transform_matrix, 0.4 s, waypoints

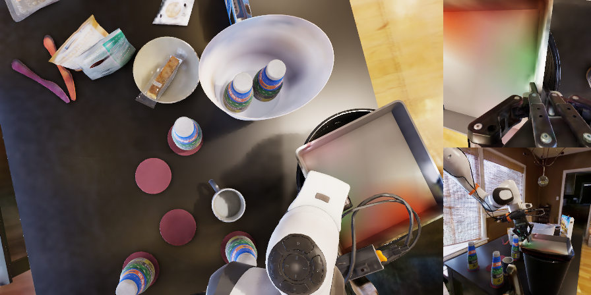R 473 -236 297, 16 -33 -93, -37 85 -36, 6. Camera 519 -25 1153, 8 -3 -100, -2 -100 3
matrix: -0.914 -0.373 0.158 0.473 -0.405 0.854 -0.328 -0.236 -0.013 -0.364 -0.932 0.297; gripper: 0.006

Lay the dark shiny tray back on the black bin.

matrix: -0.910 -0.388 0.149 0.476 -0.415 0.850 -0.325 -0.236 -0.001 -0.358 -0.934 0.300; gripper: 0.000
